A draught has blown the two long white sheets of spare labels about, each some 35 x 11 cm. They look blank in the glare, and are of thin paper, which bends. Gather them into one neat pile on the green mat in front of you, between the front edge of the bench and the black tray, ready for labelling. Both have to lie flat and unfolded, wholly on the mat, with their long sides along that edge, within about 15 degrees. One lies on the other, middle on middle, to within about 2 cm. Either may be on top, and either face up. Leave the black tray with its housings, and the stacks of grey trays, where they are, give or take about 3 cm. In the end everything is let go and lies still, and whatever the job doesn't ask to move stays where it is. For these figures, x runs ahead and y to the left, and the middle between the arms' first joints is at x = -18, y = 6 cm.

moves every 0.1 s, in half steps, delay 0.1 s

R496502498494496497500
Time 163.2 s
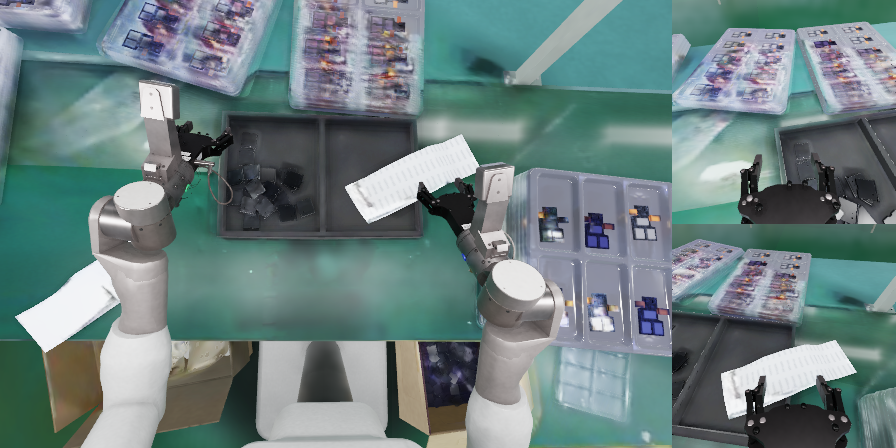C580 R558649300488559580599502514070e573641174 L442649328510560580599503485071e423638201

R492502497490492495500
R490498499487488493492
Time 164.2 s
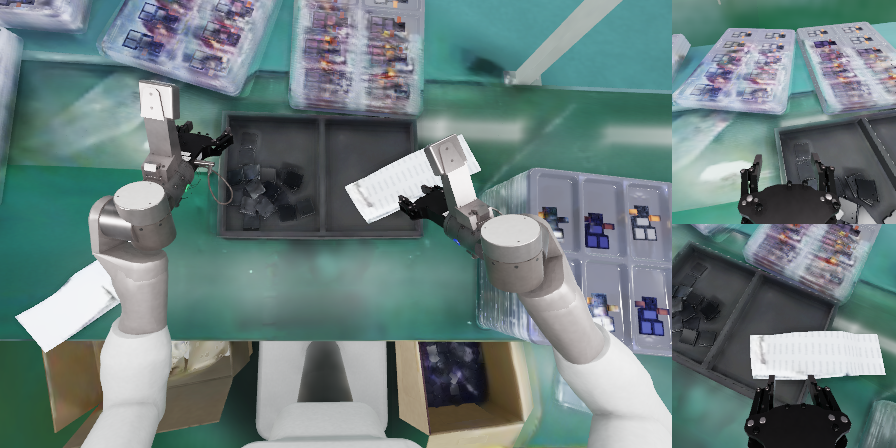C580 R544653294477585547589500545043e611612206 L442649328510560580599503485071e423638201

R449550514480490478490e465444607
R419558517493492489488
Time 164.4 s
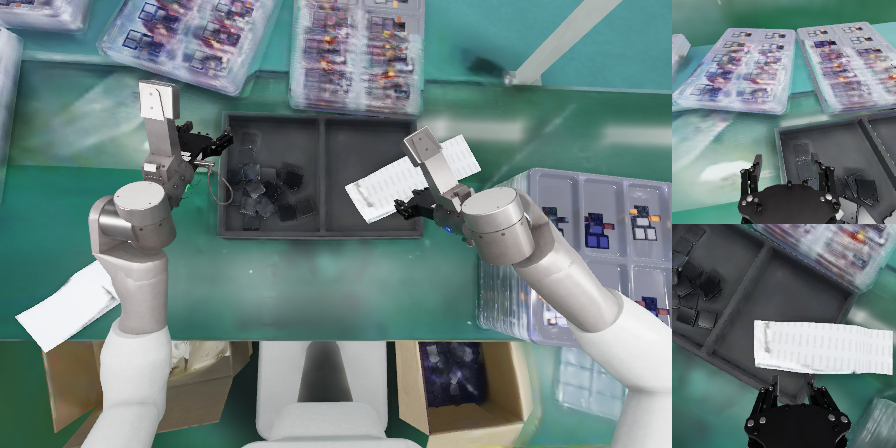C580 R542658294483592535587497550034e612602218 L442649328510560580599503485071e423638201

R402566506494492497492
R424568500494496499495
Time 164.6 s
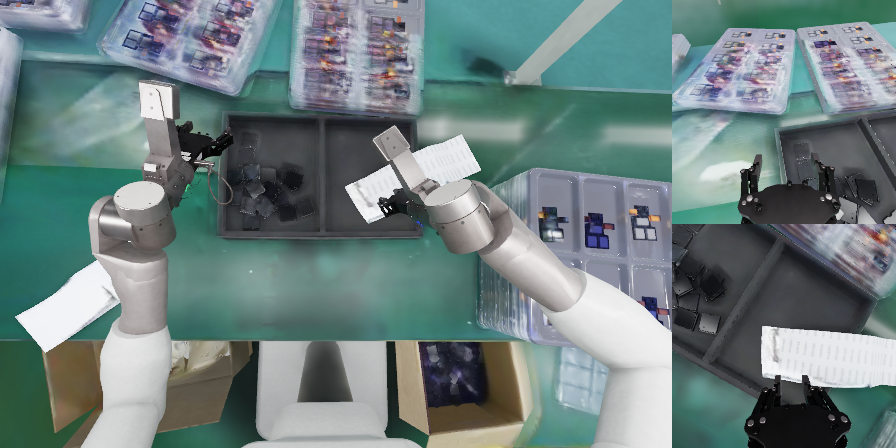C580 R533664296484593533585496553027e605603225 L442649328510560580599503485071e423638201

R442566497e462504531
R465550495e482488524
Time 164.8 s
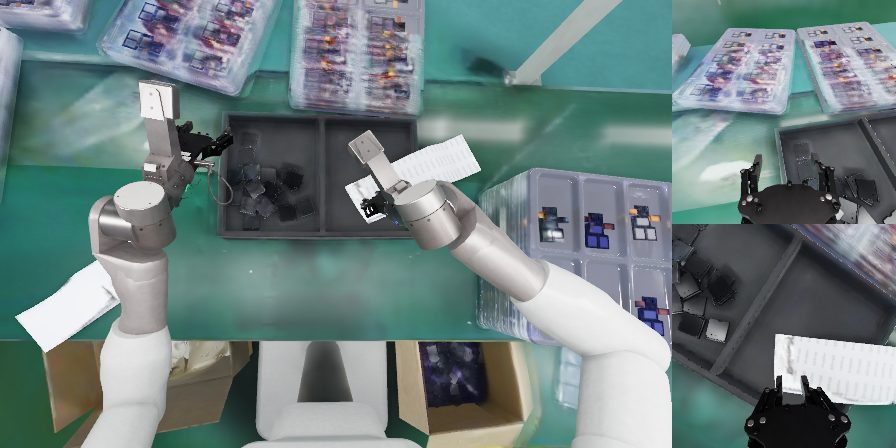C580 R525671296484594531584497554025e600606229 L442649328510560580599503485071e423638201

R484532499
R492514503
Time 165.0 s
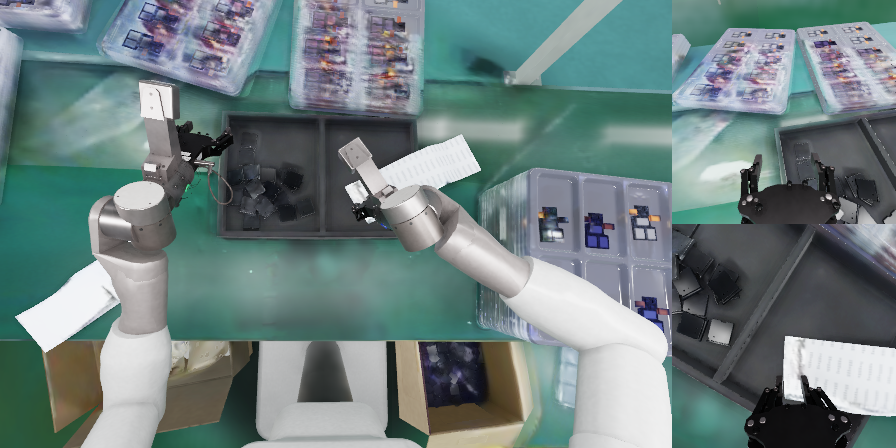C580 R522675295484594531584497554025e598605231 L442649328510560580599503485071e423638201

R498506498
hold
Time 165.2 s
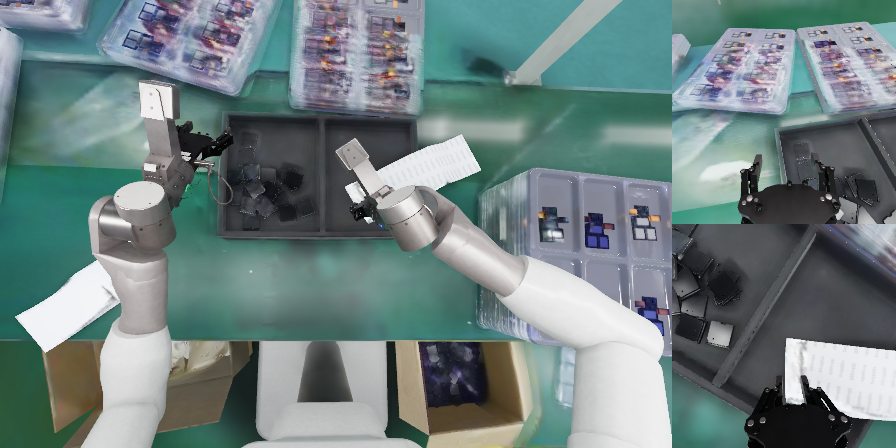C580 R522676296484594531584496554025e597605231 L442649328510560580599503485071e423638201

hold
R500508500500502500500
R500514500
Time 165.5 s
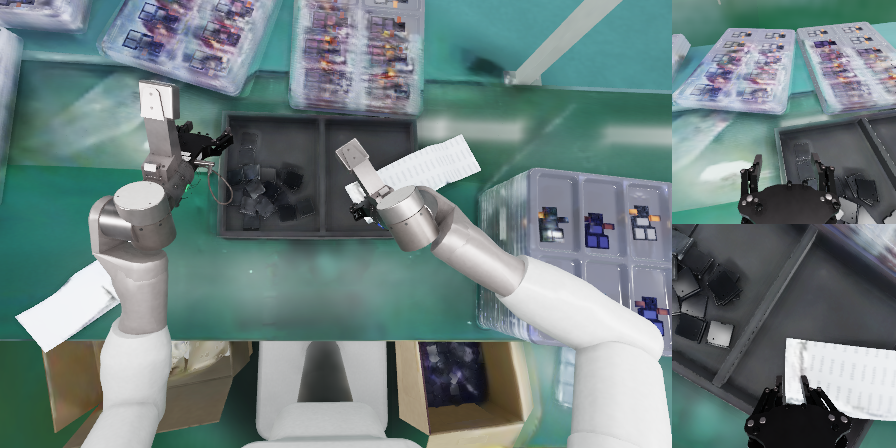C580 R522676296484594531584496554025e597605231 L442649328510560580599503485071e423638201

R500512498500504500500
R500512498e501484510
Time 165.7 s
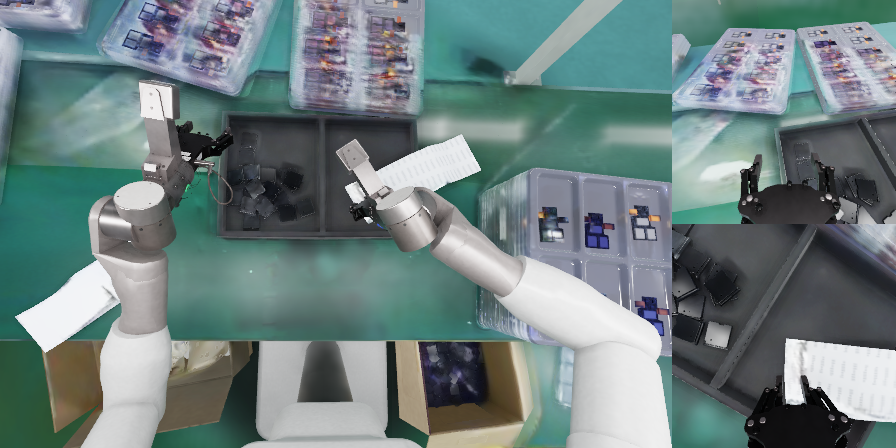C580 R522678296485594531585496553025e597606231 L442649328510560580599503485071e423638201

R498514498500504500500e501480512
R506510503
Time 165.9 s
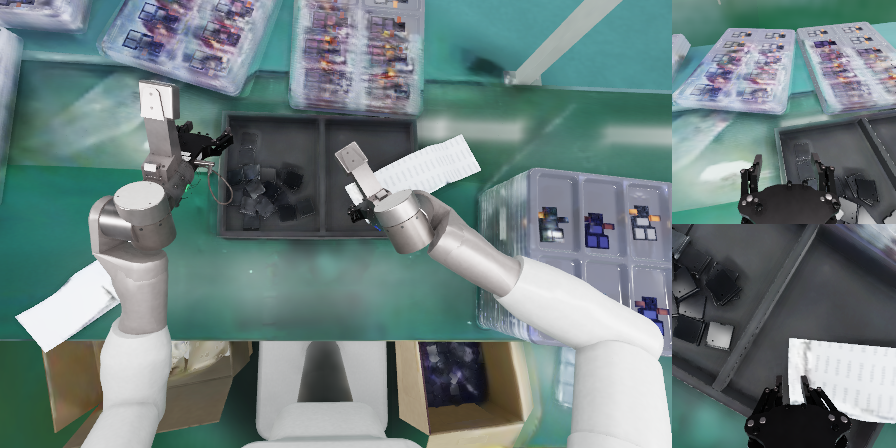C580 R521679295484594531586497552025e597605232 L442649328510560580599503485071e423638201

R504510504
R502512502
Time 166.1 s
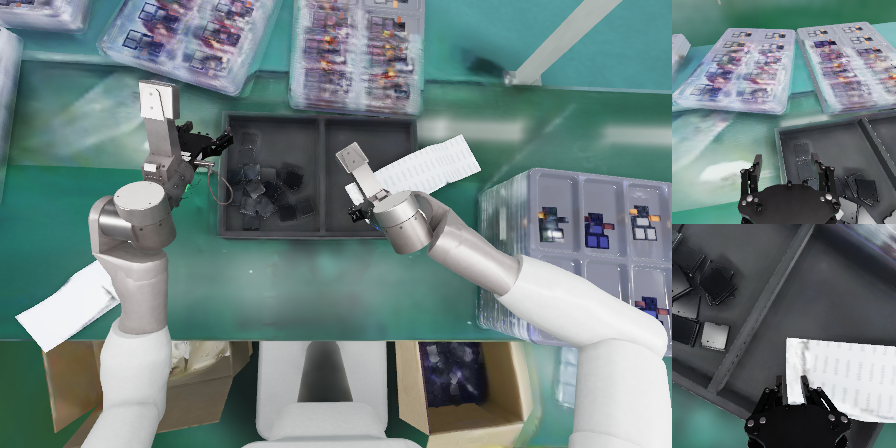C580 R521680295485594532586496551025e597604232 L442649328510560580599503485071e423638201

R500512500
R500514498e499490508
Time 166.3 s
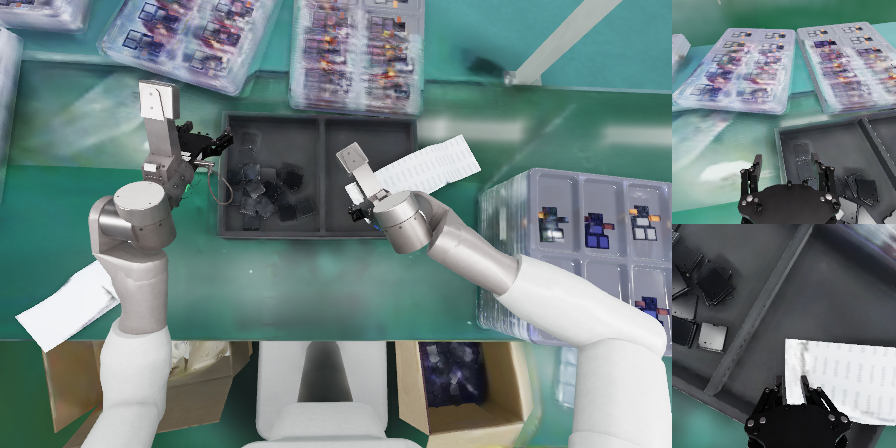C580 R522681296486594532586496551025e597604232 L442649328510560580599503485071e423638201

R500516500e499488508
R502512504
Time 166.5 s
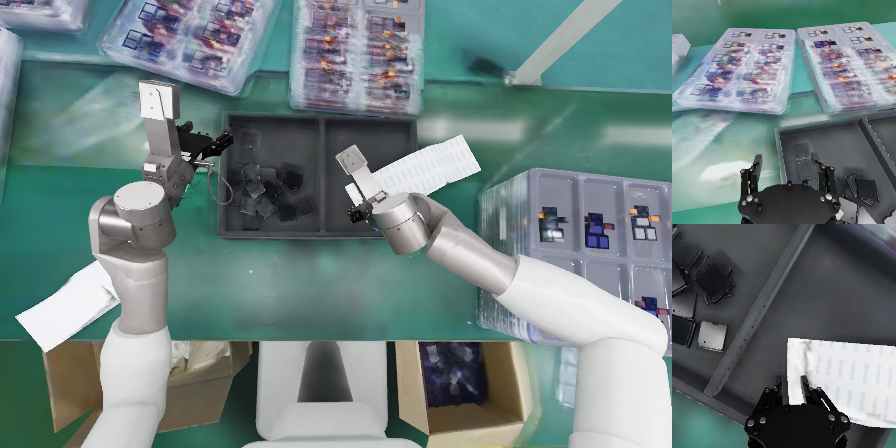C580 R521683295485594531586497551025e597603233 L442649328510560580599503485071e423638201

R502512502
R500514500
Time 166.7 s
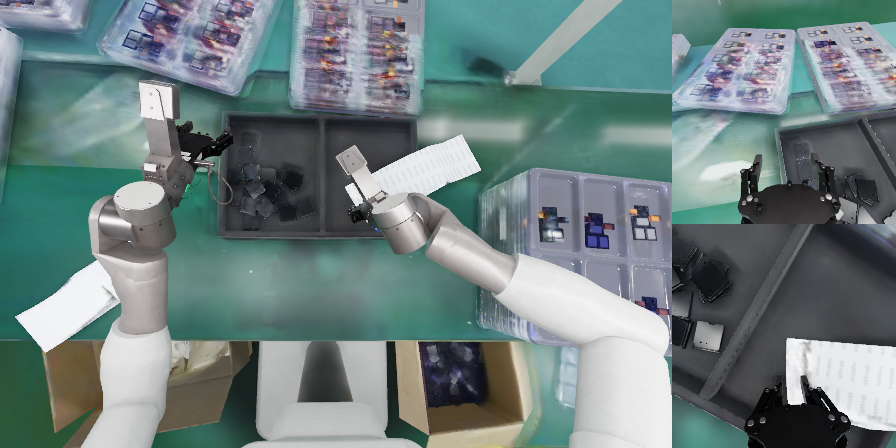C580 R522684296485594532586496551025e596603233 L442649328510560580599503485071e423638201

R500514498
R500500500
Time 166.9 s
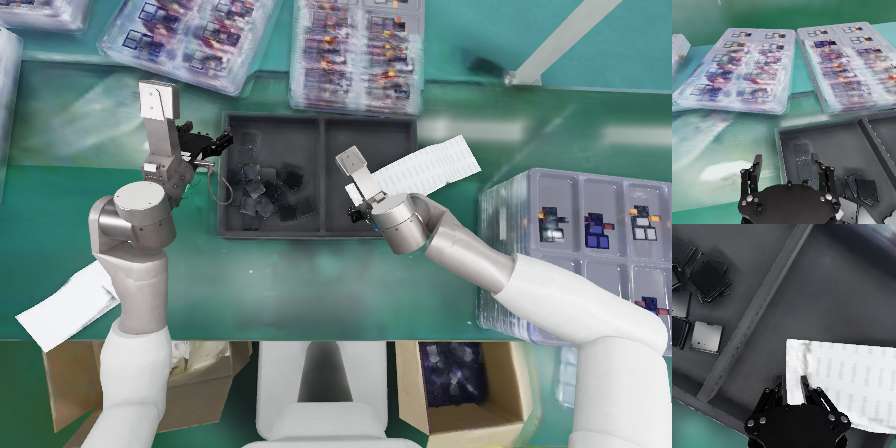C580 R521685296485594532586496551025e596603233 L442649328510560580599503485071e423638201

R500500500
hold
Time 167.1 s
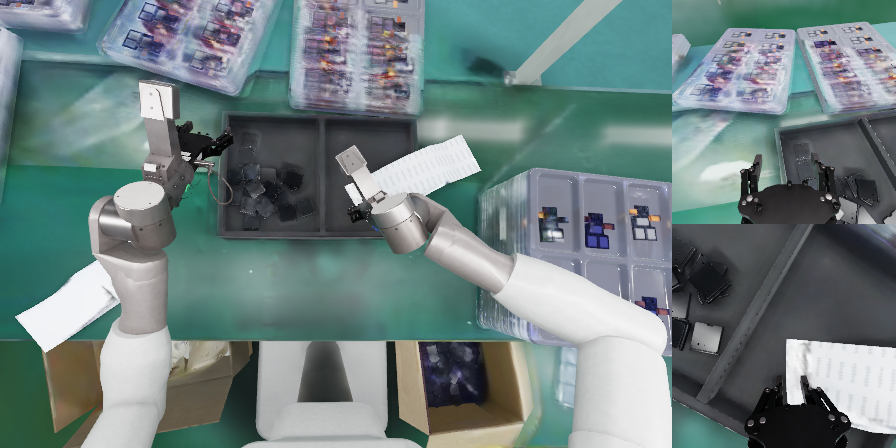C580 R521685296485594532586496551024e596603233 L442649328510560580599503485071e423638201

hold
R500504500500500500475
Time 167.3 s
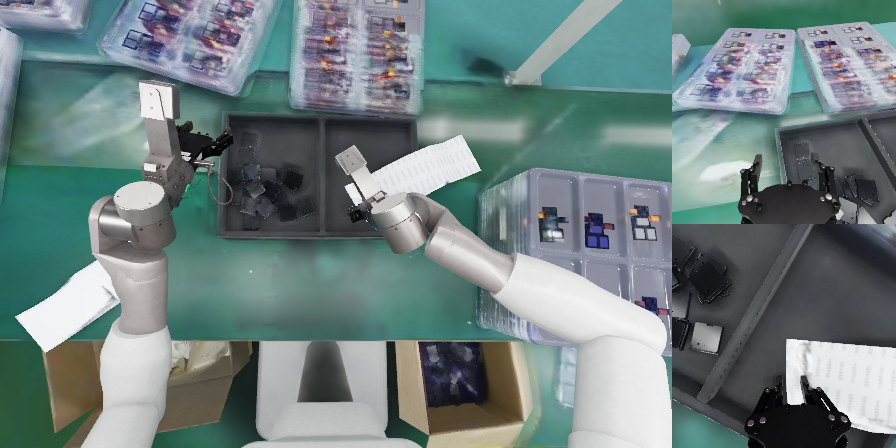C580 R521685296486594532586496551024e596603233 L442649328510560580599503485071e423638201

R500506500500500500475
R498506498500500500487
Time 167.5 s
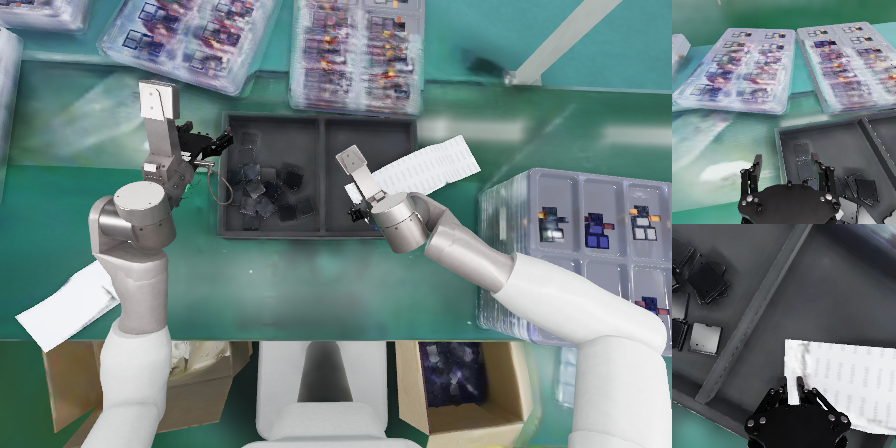C580 R521685296486594532586496551011e596603233 L442649328510560580599503485071e423638201

R500504500500500500492
R500502500500500500492
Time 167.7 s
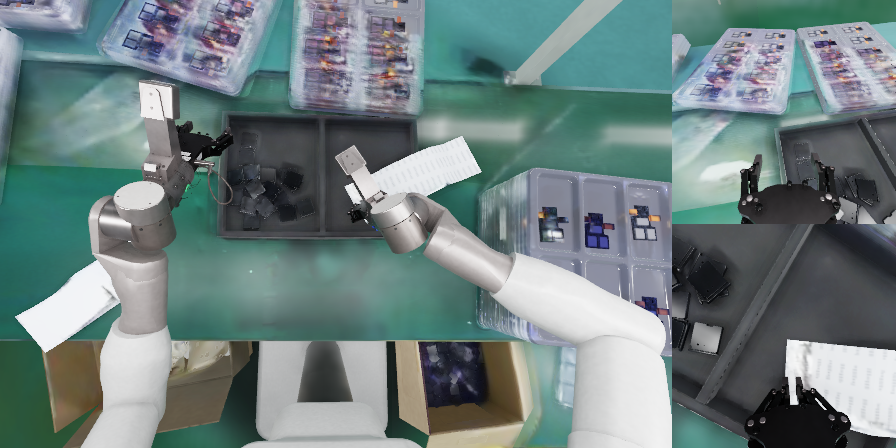C580 R521685296485594532586496551009e596603233 L442649328510560580599503485071e423638201

R502502500500500500492
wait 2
R500486498497500506492
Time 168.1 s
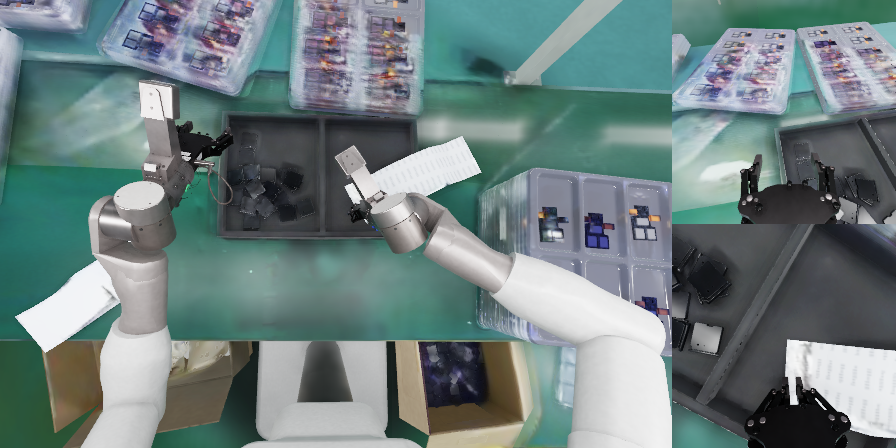C580 R521685296485594532586496551009e596603233 L442649328510560580599503485071e423638201

R500468496491502515492
R502432496484504527492
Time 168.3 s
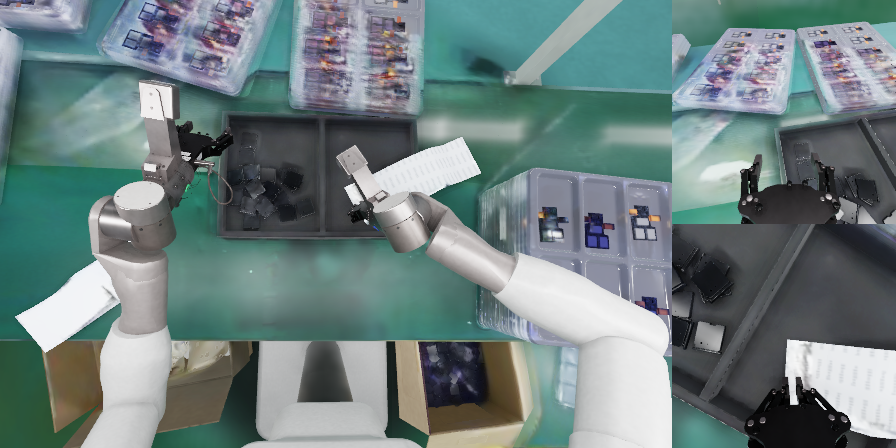C580 R521684295482594529586501551009e597602233 L442649328510560580599503485071e423638201

R502404502481504538492
R506384505480506544492
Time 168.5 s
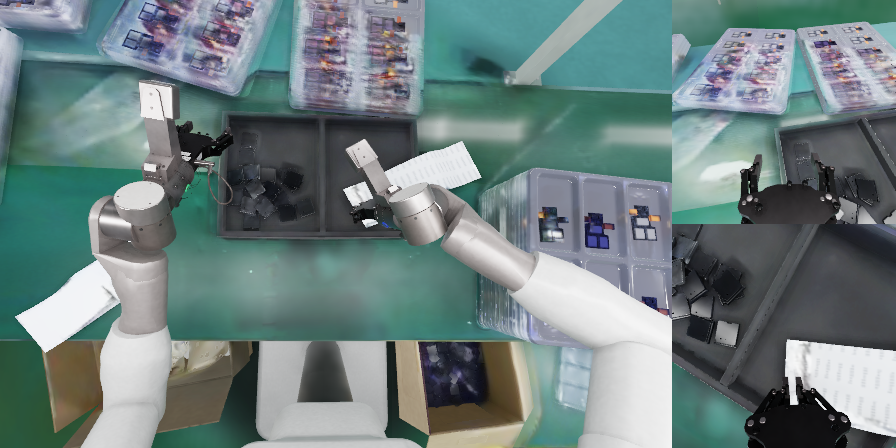C580 R520677293471593522586515549009e601600231 L442649328510560580599503485071e423638201

R510378501478508548492
R514374501478510550492
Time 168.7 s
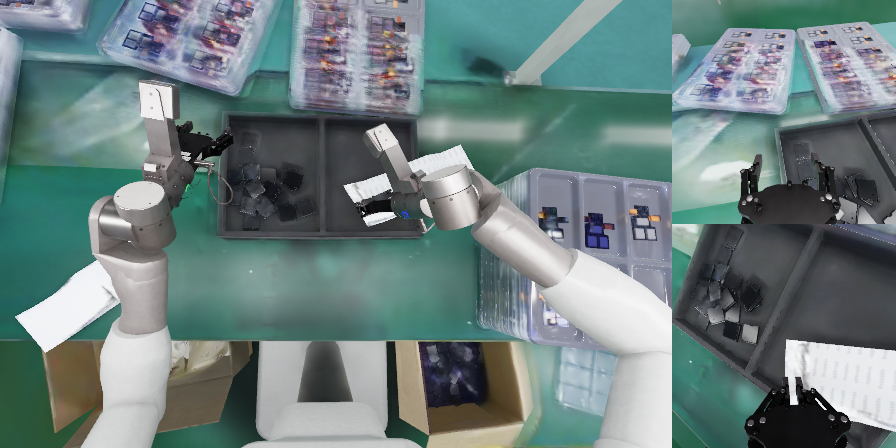C580 R520665292455588514582535545009e606596229 L442649328510560580599503485071e423638201

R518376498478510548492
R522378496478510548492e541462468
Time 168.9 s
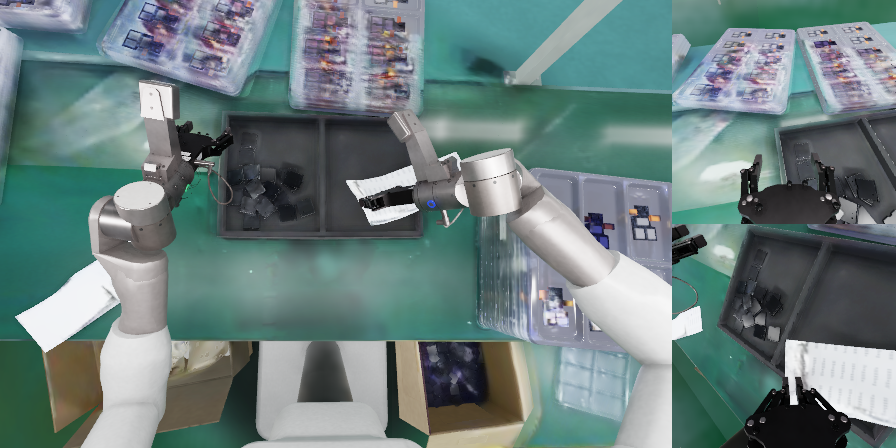C580 R520653291439579507575554539009e611593226 L442649328510560580599503485071e423638201

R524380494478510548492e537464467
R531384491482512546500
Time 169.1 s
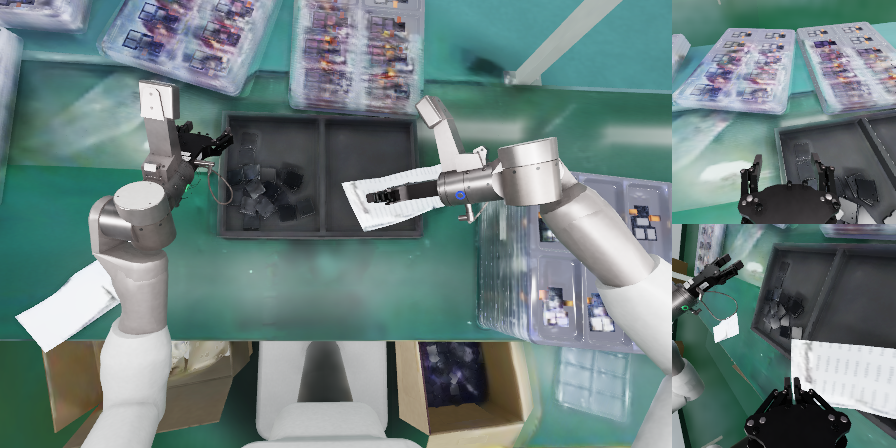C580 R521640289426567502564570531002e615590222 L442649328510560580599503485071e423638201

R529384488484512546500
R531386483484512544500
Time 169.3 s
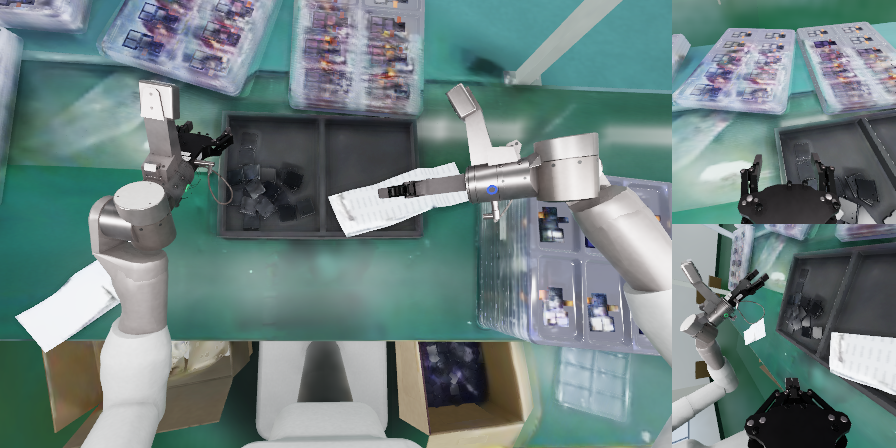C580 R524627288415553501551583523000e619587218 L442649328510560580599503485071e423638201

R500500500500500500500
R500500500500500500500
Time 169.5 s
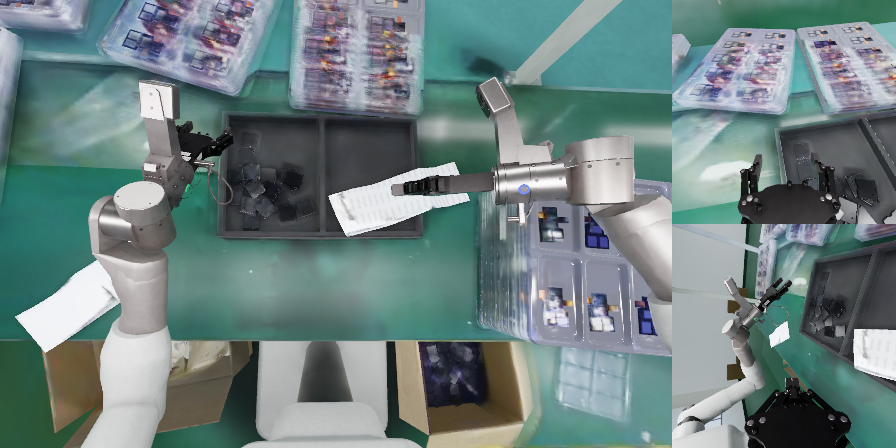C580 R526620287410544502544588518000e621586215 L442649328510560580599503485071e423638201

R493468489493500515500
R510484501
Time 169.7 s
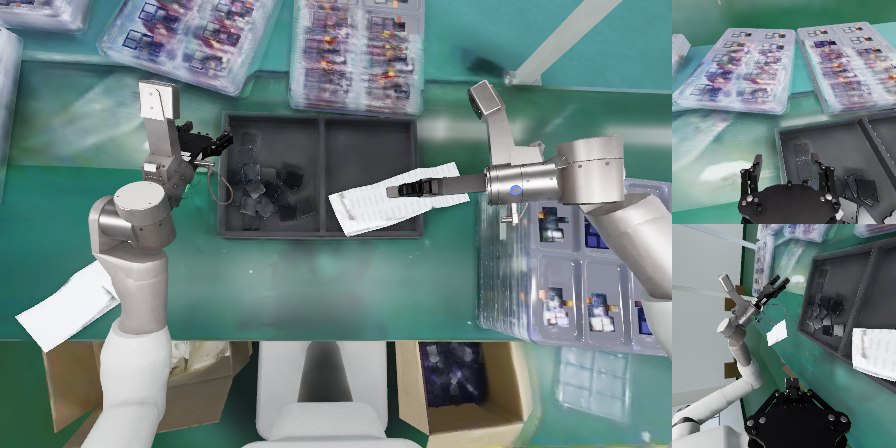C580 R525619287409542501542589517000e621586215 L442649328510560580599503485071e423638201

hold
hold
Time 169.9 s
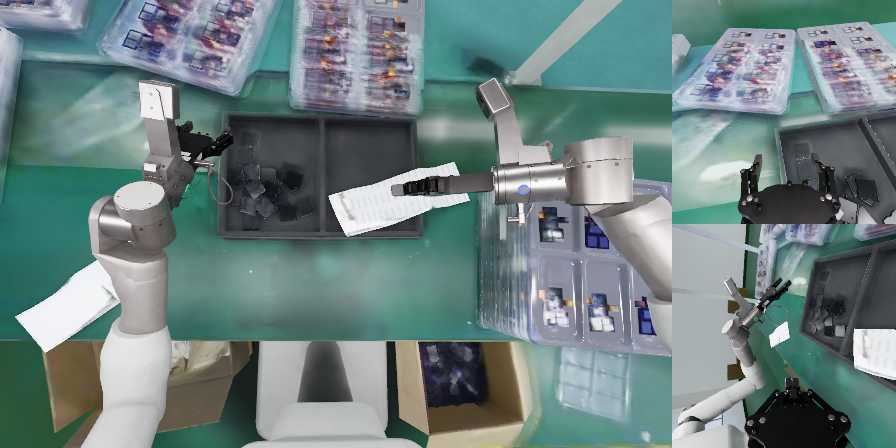C580 R526618287409541502541590516000e621586215 L442649328510560580599503485071e423638201

hold
R494512501503498490514
R488530499506498479506
R476552498509494463506
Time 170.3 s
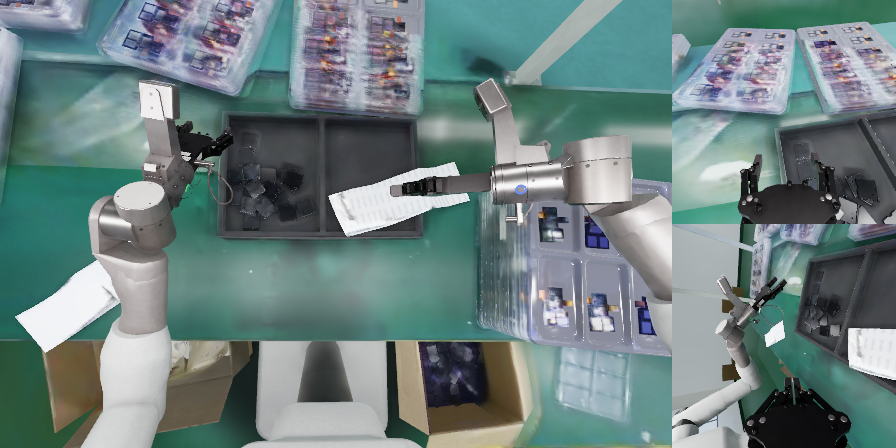C580 R525621287411546502546587517004e621586216 L442649328510560580599503485071e423638201

R470574497510492449500
R459580495513490445508e465470559
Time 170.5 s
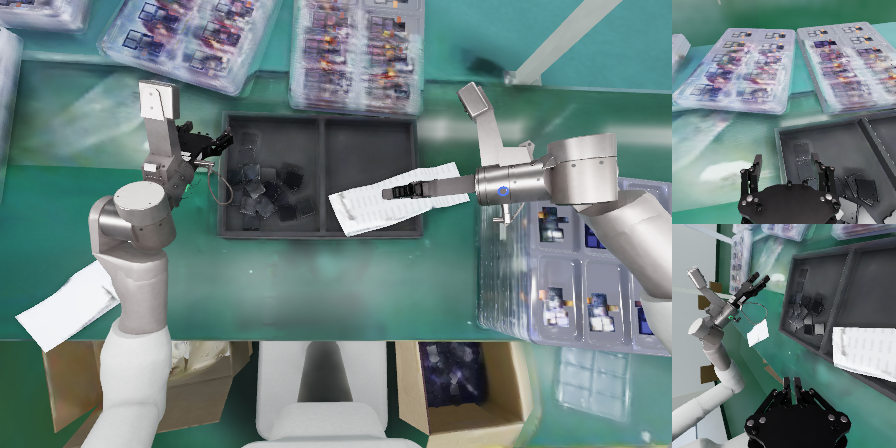C580 R524628287420560502560578520006e619584219 L442649328510560580599503485071e423638201

R459584495513488441507e454470568
R461586495513488439511
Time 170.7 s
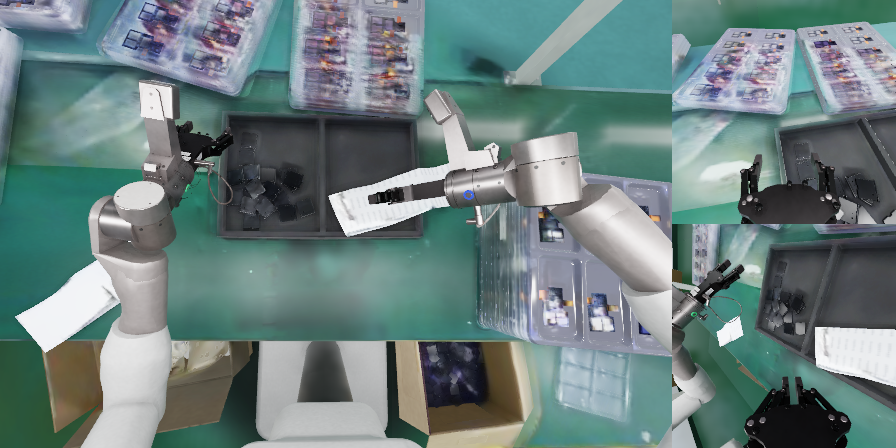C580 R520638287435576504574562525010e615582225 L442649328510560580599503485071e423638201

R457584496513488441508
R459590493511490443509
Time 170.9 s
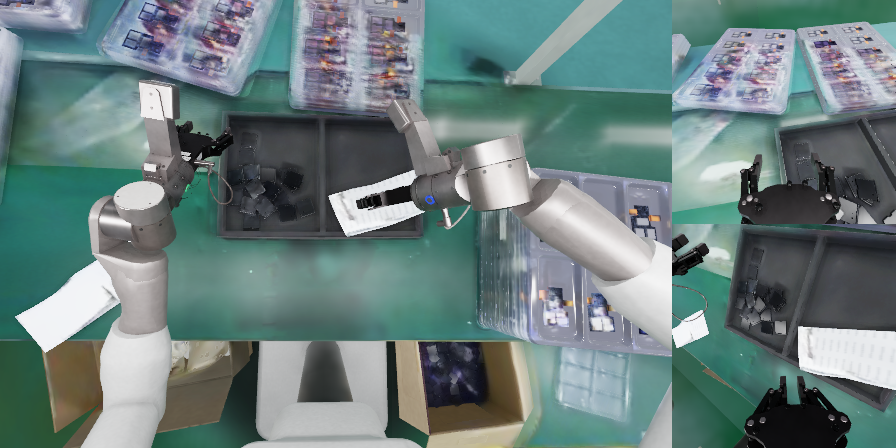C580 R517647287454589506585542530016e608581233 L442649328510560580599503485071e423638201

R461592495511490445505
R470586497508492455500
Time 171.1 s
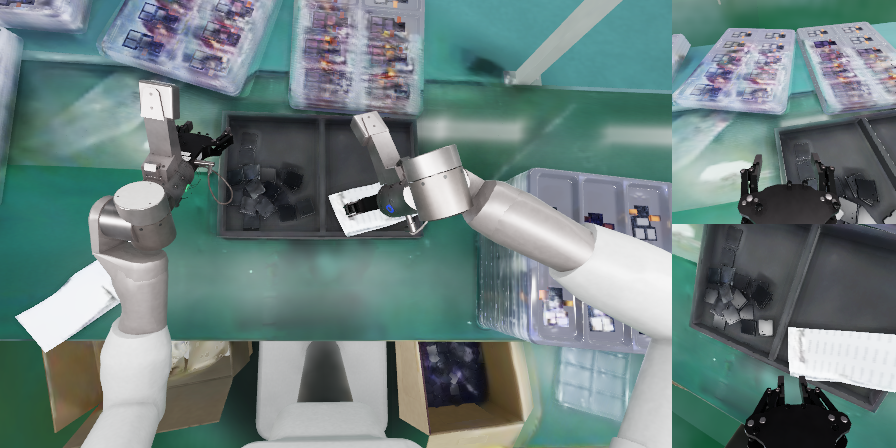C580 R514657287474596509591522534021e598580240 L442649328510560580599503485071e423638201

R474578496507492465500e413534535
R486560499506496475500e437534519
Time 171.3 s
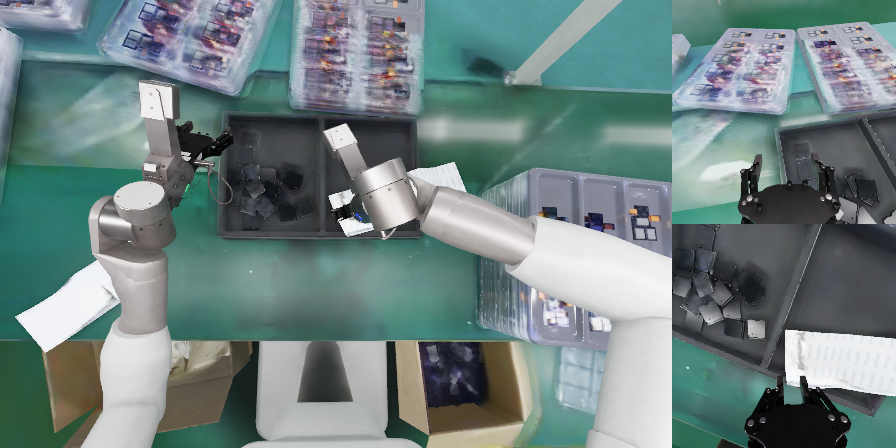C580 R511665287489599512593506537022e589582246 L442649328510560580599503485071e423638201

R485544493501498484500
R494520501501498492500
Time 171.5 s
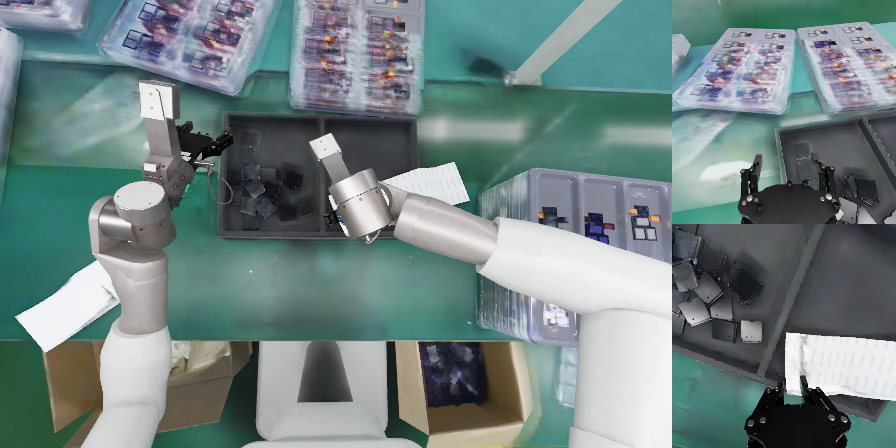C580 R510671287496599513592498539022e583585247 L442649328510560580599503485071e423638201

R496506500
hold
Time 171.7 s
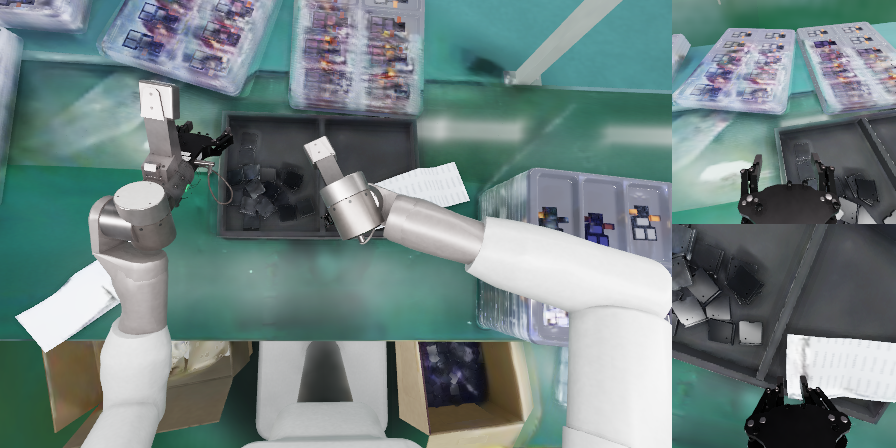C580 R509673287498599513592496539022e581586248 L442649328510560580599503485071e423638201

hold
hold
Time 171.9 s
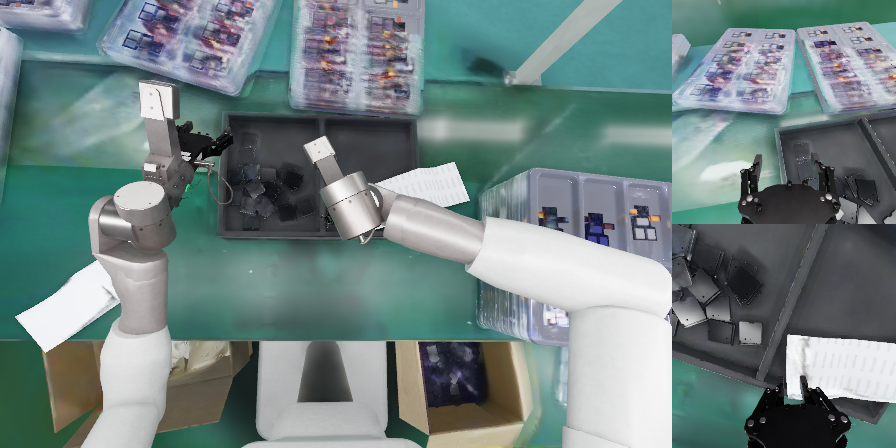C580 R509673287498599514592496539022e581586248 L442649328510560580599503485071e423638201

R502506500
R504512500
R504510500
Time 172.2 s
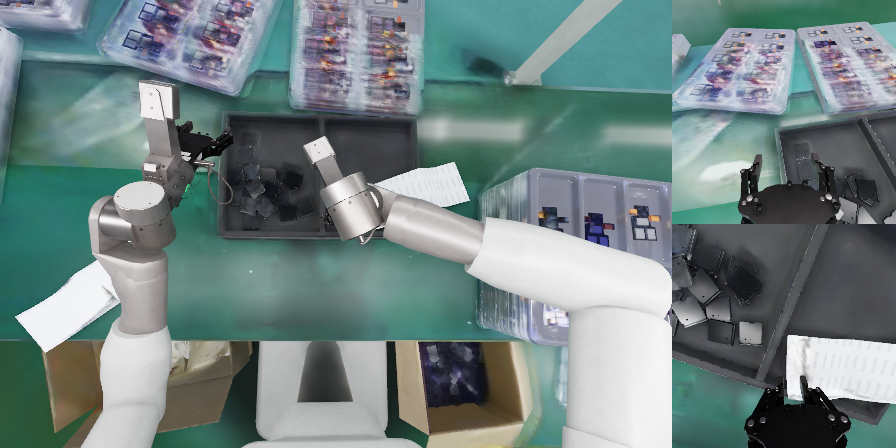C580 R509673287498599514592496540022e581586248 L442649328510560580599503485071e423638201

R504510502498500500500
R502512504
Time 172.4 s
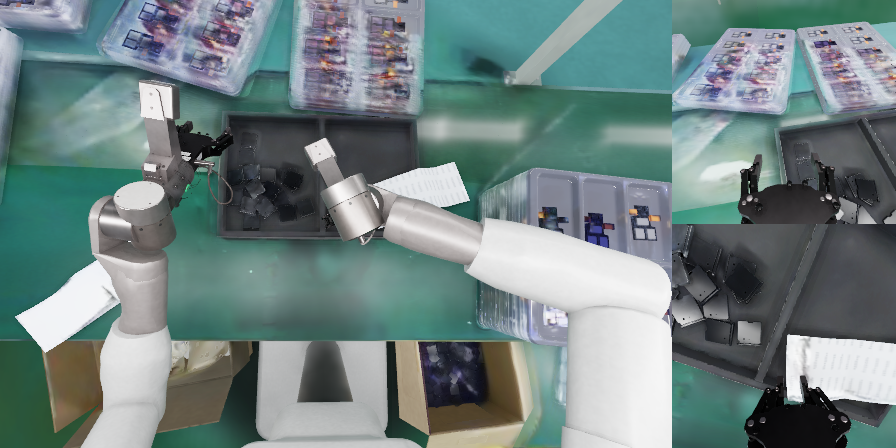C580 R509674287498599513592496540022e581587248 L442649328510560580599503485071e423638201

R502510502
R500510498
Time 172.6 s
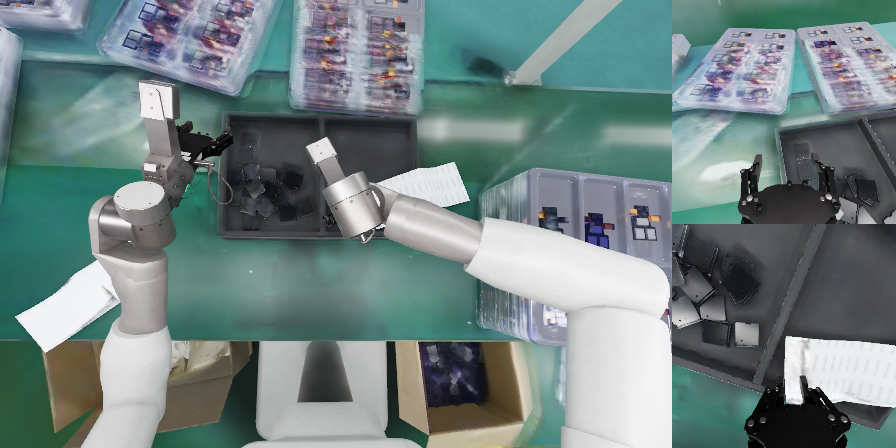C580 R510675287498599513592497539022e581587248 L442649328510560580599503485071e423638201

R500512500
R500514500
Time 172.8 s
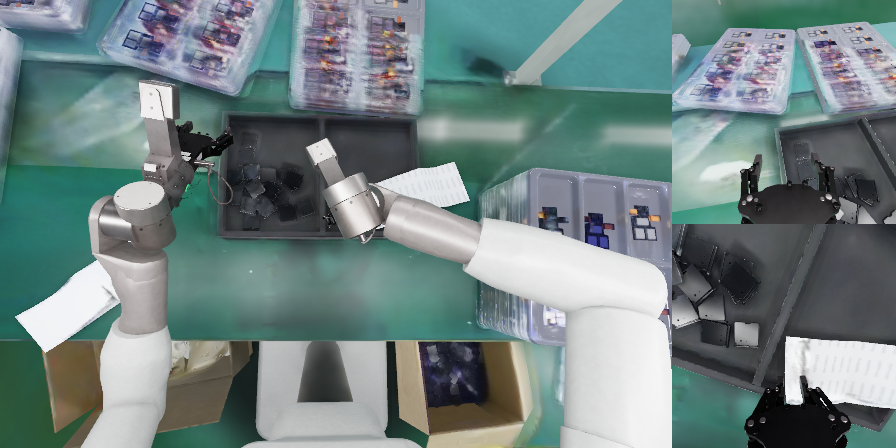C580 R510676287498599513592497540022e580588248 L442649328510560580599503485071e423638201

R500514498
R498514498
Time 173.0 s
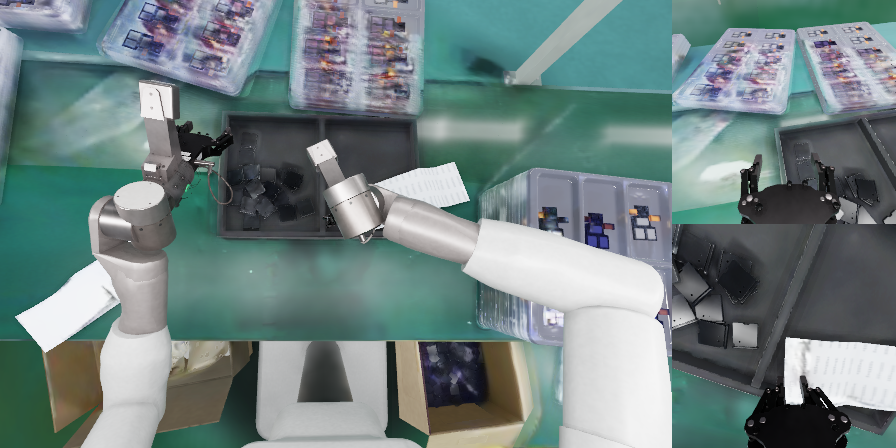C580 R510678287498599513592497540022e580588247 L442649328510560580599503485071e423638201

R498512500
R500512500
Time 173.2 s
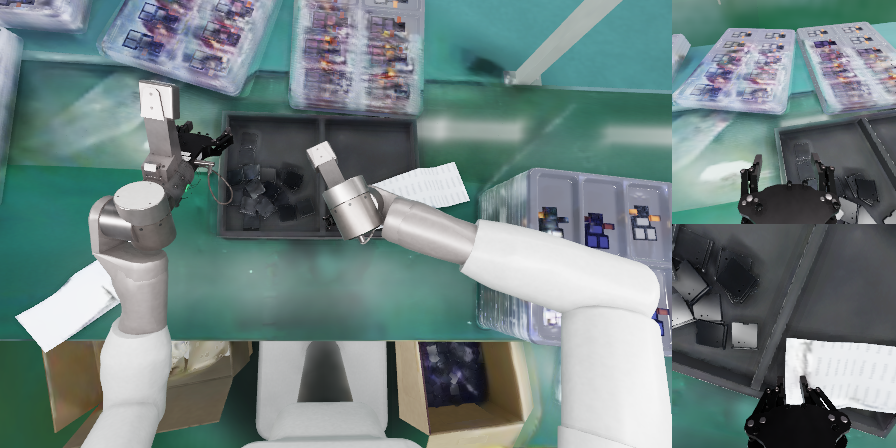C580 R510679287498599513592497540022e580589247 L442649328510560580599503485071e423638201

R500514500
R500514498e498520494
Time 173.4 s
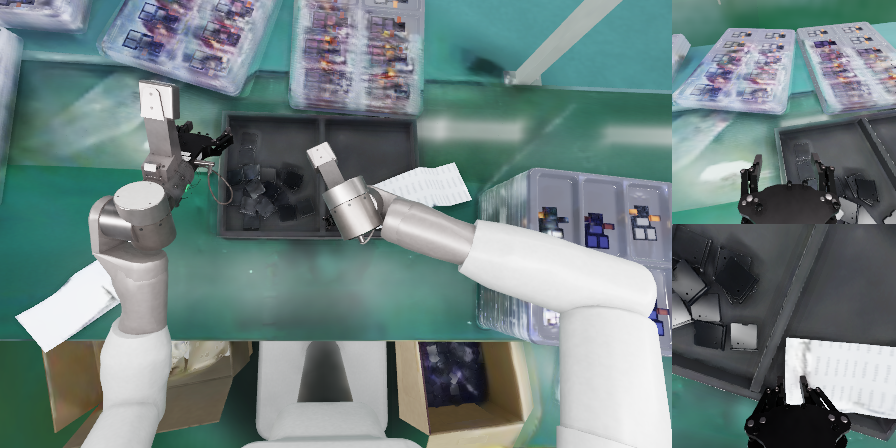C580 R510680287498599513592497540022e580590247 L442649328510560580599503485071e423638201

R498514498e498522494
R500500500
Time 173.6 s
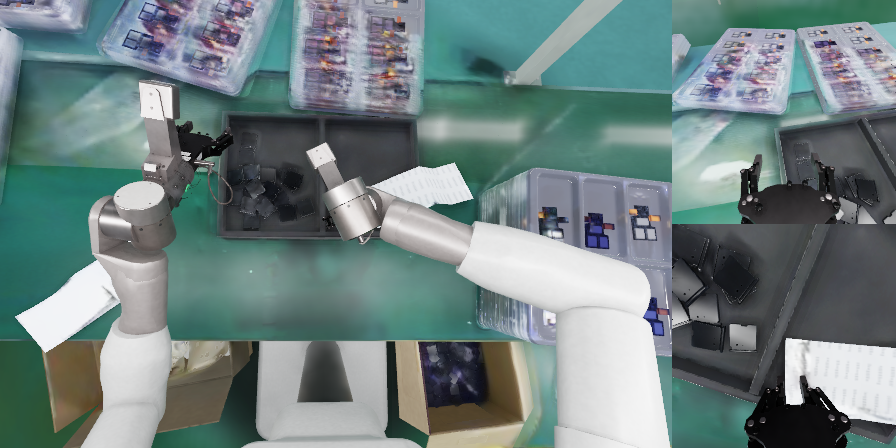C580 R510681288498599513592496540022e580591247 L442649328510560580599503485071e423638201

R500500500
hold
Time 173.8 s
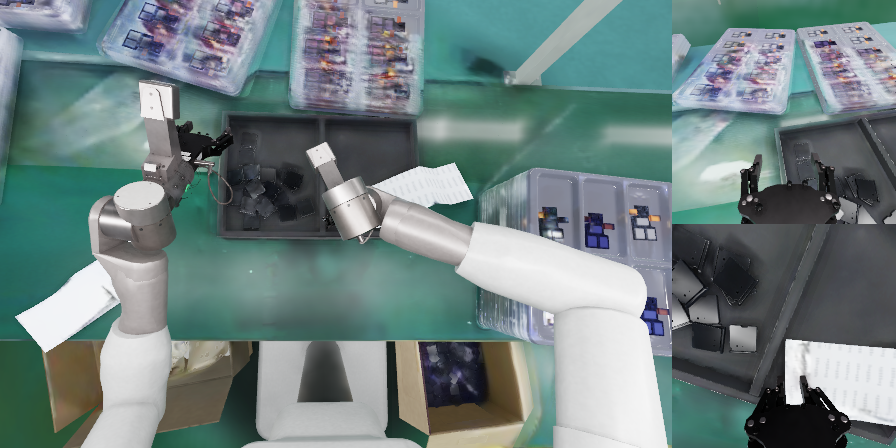C580 R510681288498599513592496540022e579592247 L442649328510560580599503485071e423638201

hold
R500506500502500500477
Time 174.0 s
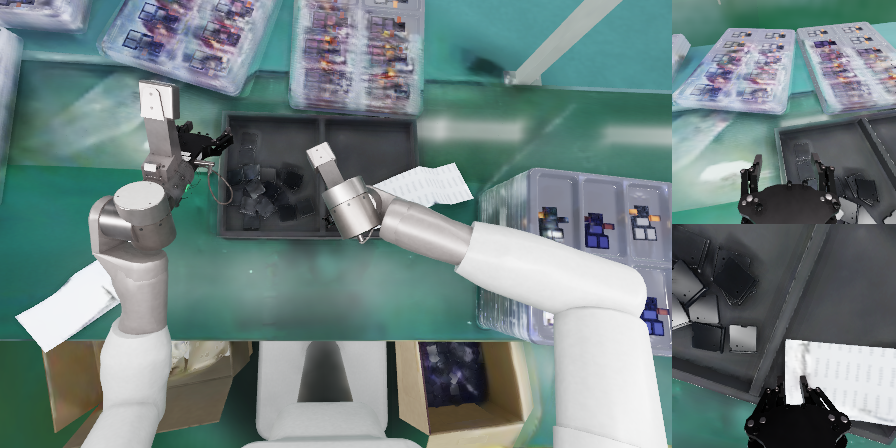C580 R510681288498599513592496540022e579592247 L442649328510560580599503485071e423638201

R500510500502500500477
R500508496500500500488
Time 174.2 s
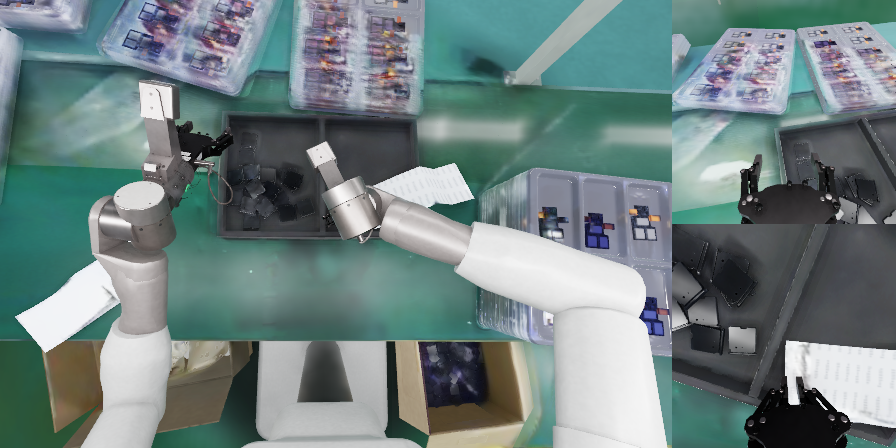C580 R510681288498599514592496539010e579592247 L442649328510560580599503485071e423638201

R500504496498500500492
R500504496498500500492
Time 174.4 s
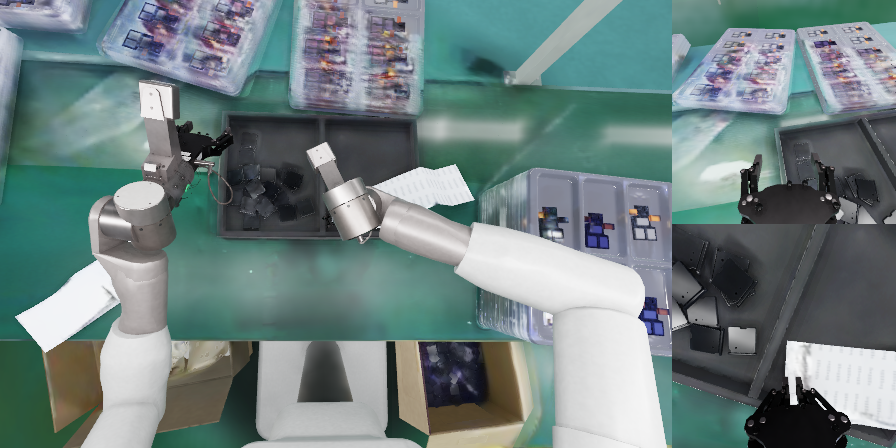C580 R510682288498599514592496539009e579592246 L442649328510560580599503485071e423638201

R500504496500500500492
R500504496
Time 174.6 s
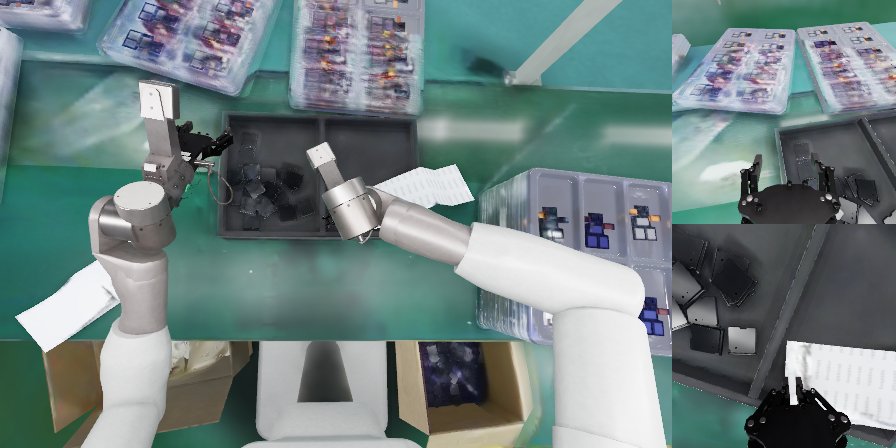C580 R510682288498599514592496539009e579592246 L442649328510560580599503485071e423638201

R500504496
R500504496
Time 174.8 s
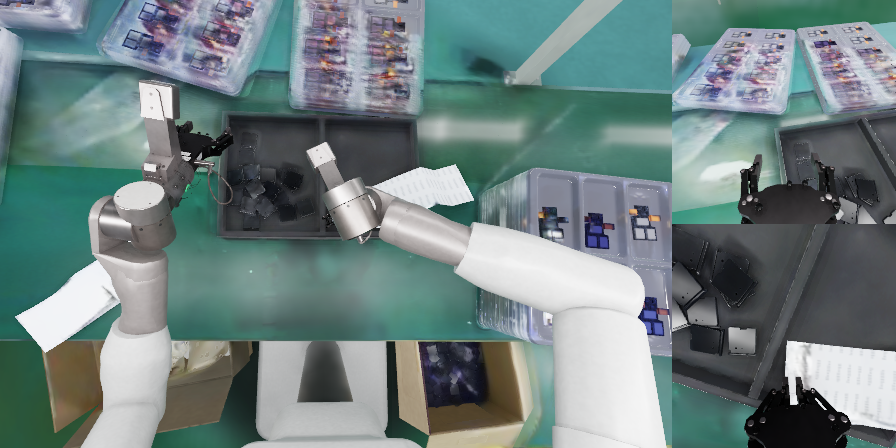C580 R510682288498599514592496539009e580592246 L442649328510560580599503485071e423638201

R500504496
R498492494504500504492
R498482494511500509492
R493464493518500519492
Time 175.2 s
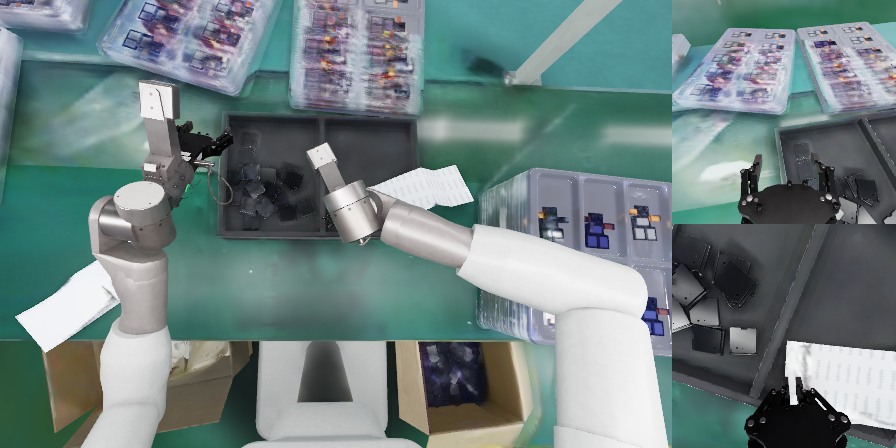C580 R509681288496598517592497539009e581592246 L442649328510560580599503485071e423638201

R489450493526502524492
R483446483516506529492
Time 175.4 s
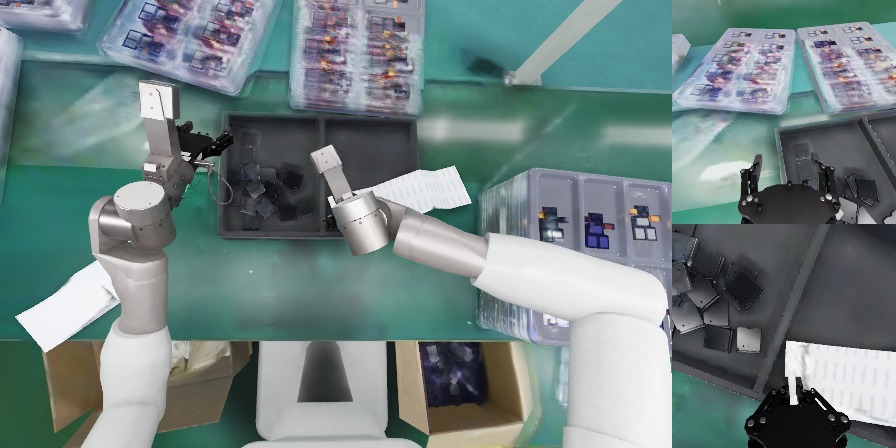C580 R509677288489596525592500538009e587592244 L442649328510560580599503485071e423638201

R473450470503506534492
R471456468497508536492
